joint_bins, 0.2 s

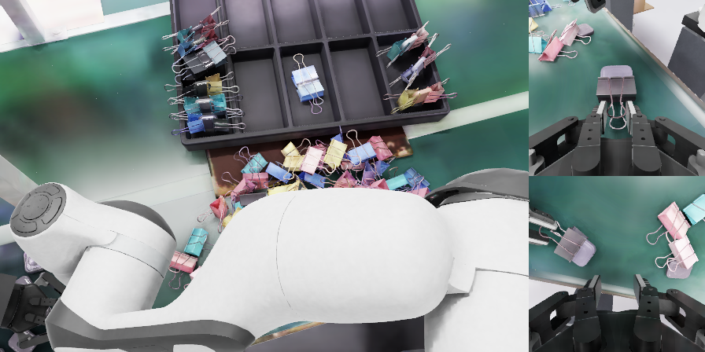R joints 49 36 12 -92 2 120 -2, 312 275 124, -20 -3 -98, 25 -97 -2, 38. L joints -83 -53 121 -132 18 113 88, 330 401 43, -31 -71 -63, -90 43 -3, 22. Camera 158 89 936, 36 -10 -93, -27 -96 0

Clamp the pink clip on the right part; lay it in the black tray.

126 123 125 120 135 129 147 113 128 128 128 128 128 128 128 0
